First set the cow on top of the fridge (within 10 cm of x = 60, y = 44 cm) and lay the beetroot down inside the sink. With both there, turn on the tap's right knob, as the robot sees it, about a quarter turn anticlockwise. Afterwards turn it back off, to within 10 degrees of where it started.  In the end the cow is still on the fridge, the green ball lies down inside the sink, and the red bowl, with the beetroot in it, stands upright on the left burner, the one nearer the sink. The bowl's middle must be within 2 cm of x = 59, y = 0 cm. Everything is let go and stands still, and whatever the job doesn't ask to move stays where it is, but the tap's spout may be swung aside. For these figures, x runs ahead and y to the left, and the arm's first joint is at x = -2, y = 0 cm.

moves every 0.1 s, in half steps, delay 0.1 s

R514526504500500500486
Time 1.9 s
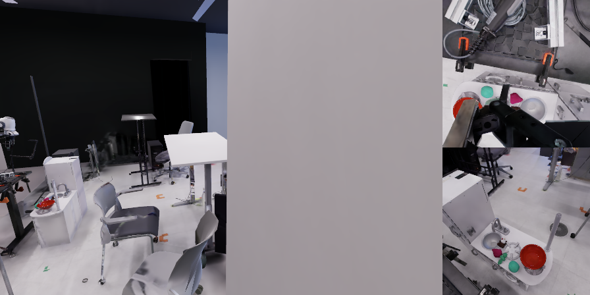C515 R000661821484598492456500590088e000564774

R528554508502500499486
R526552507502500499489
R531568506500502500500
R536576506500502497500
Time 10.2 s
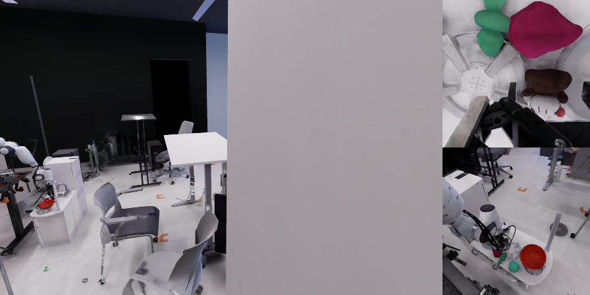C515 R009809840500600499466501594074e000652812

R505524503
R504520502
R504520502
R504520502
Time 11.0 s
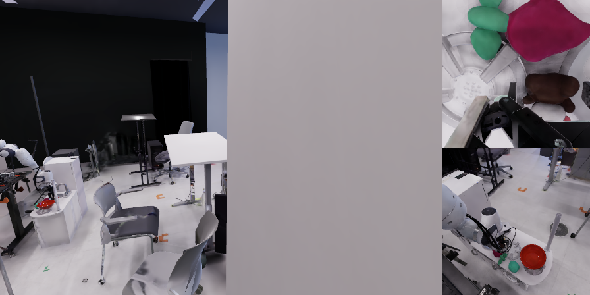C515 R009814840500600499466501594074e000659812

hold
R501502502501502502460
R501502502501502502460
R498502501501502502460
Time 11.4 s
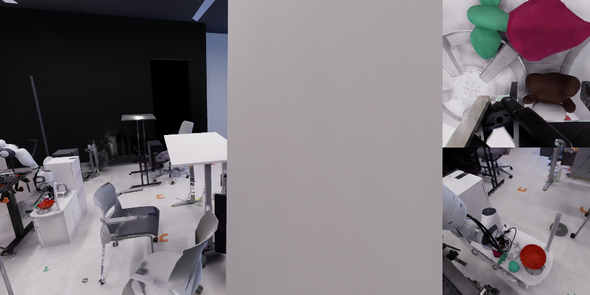C515 R009815840500600499466501594062e000659812

R498502501503502500460
R498500501503502500460
R498500501503500500460
R498500501500500500460
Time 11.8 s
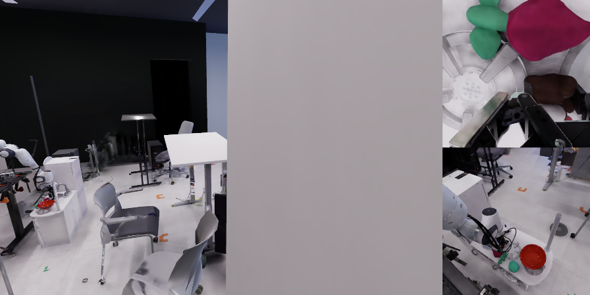C515 R009815840500600499467501594043e000659812

R498500501500500500460
R498500501500500500460
hold
hold
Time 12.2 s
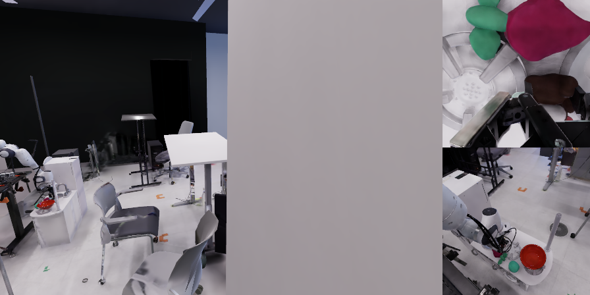C515 R009815840500600499467500594042e000658812

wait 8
R497470505
R498438510
R496392511
R496352508
R493322501
R486356493
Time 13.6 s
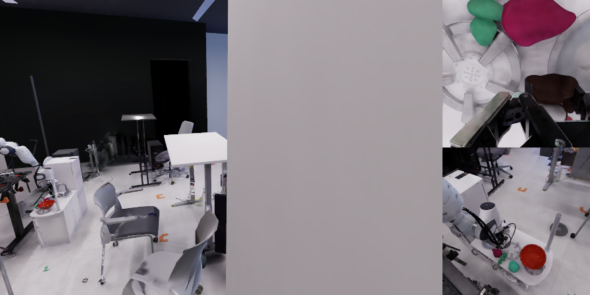C515 R012805843501600500466500594042e000650813

R477352488
R471350490
R472336494
R474322509
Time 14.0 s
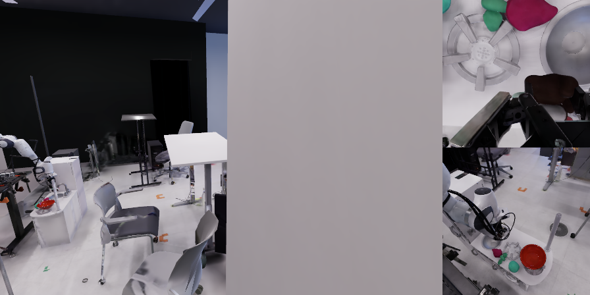C515 R013783844502600500466500594042e000630813

R472360507
R470360517
R472360528
R477350542
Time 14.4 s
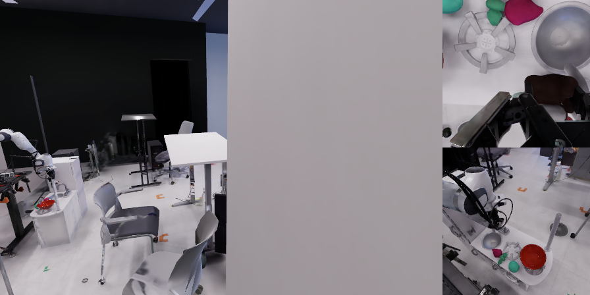C515 R013764848501600500465500594042e000614813

R480340555
R482336564
R482340569
R483346571
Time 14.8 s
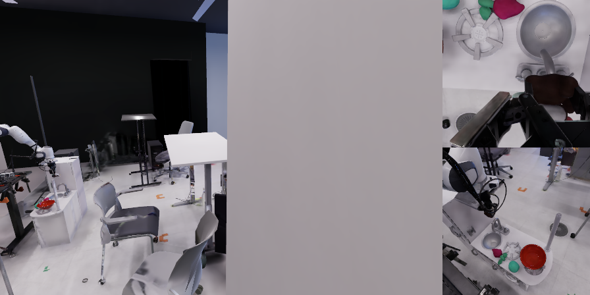C515 R013743859501600500465500594042e000602815

R486352574
R489356579
R492362584
R492368592
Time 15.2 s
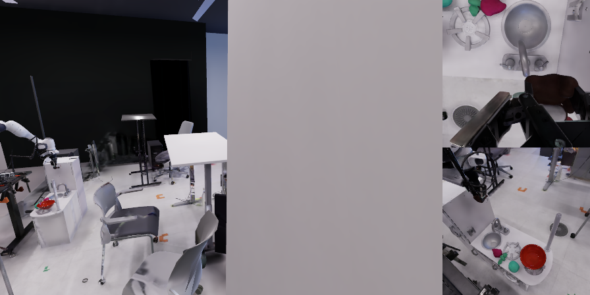C515 R011723872500600500465500594042e000594817

R487380601
R482390608
R474422601
R471450591
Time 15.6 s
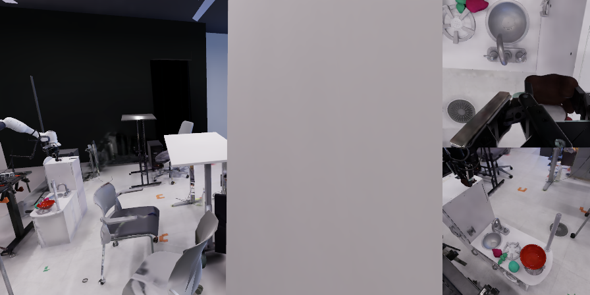C515 R007707890500600501464499593042e000592820

R472472582
R485486554
R483504552
R480516555
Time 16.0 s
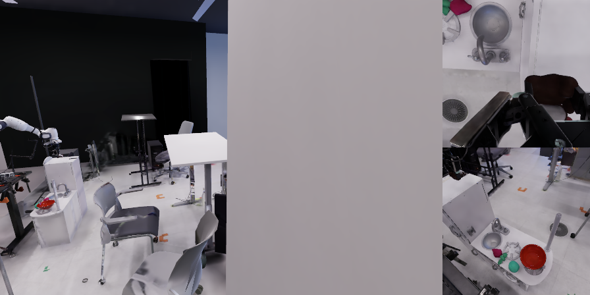C515 R001704902499600501464499593042e000593825

R474524563
R481520552
R487526544
R494530533497504497490
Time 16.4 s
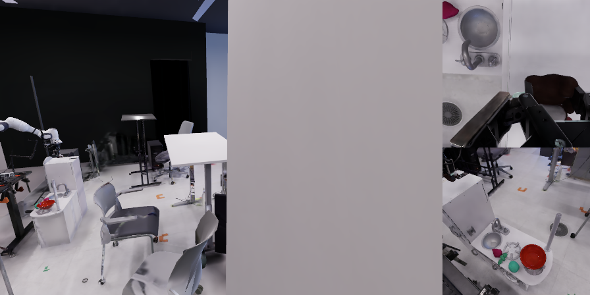C515 R000708911498600501465499594042e000596829

R499532527497504497490
R503530523498504494490
R511528517498504494490
R517524512499504493490
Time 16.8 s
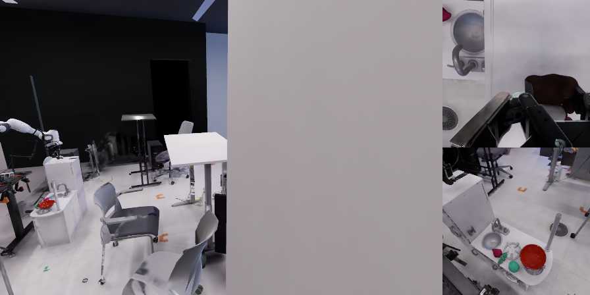C515 R000713914497600500464499593042e000599832

R521520506499504493490
R523518502499506493490
R523516502499504493490
R523516502499504493490
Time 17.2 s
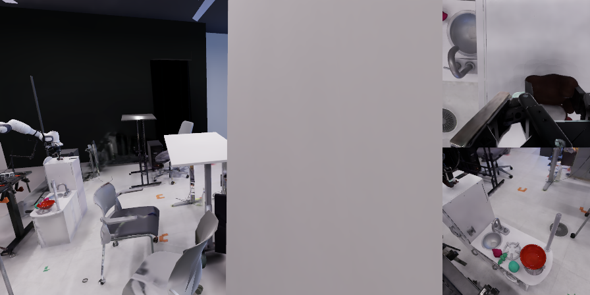C515 R000716915497600500465499594042e000602833

R523516502499504493490
R521510501499504493490
R521504501499504493490
R521498501499504493490
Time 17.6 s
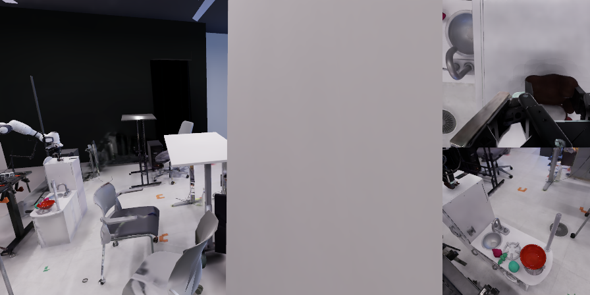C515 R000719915496600500465499594042e000603833

R521496501499504493490
R521496501499504493490
R521496501499504493490
R517498499499504493490
